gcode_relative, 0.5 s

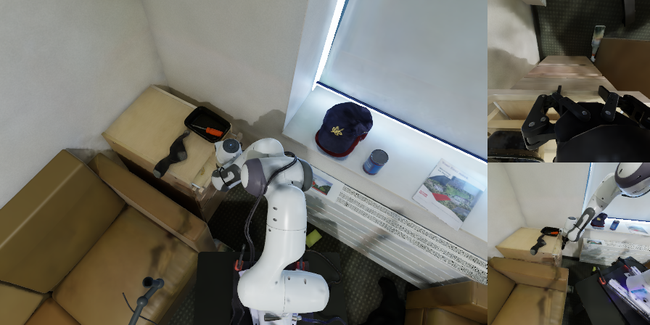R 594 232 -57, 13 19 -97, -87 50 -1, 89. Camera -82 108 1365, 46 1 -89, 1 -100 0

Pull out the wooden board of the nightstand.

G91 G1 X14.3 Y24.6 Z-1.3 A0.4 B-0.4 C0.1 S89.1
